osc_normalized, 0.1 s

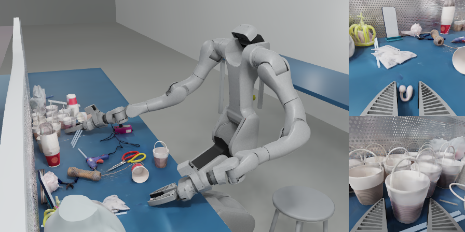R 485 -583 23, 69 -64 -34, -67 -74 1, 84. L 327 291 17, 78 -45 -43, -50 -87 0, 43. Base. Camera 774 1458 818, -39 -85 -34, -91 42 0

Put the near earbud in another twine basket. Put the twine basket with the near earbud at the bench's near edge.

[0.007, -0.008, -0.008, 0.000, 0.000, 0.000, -0.30, 0.003, 0.000, -0.003, 0.000, 0.000, 0.000, 0.38, 0.000, 0.000, 0.000]
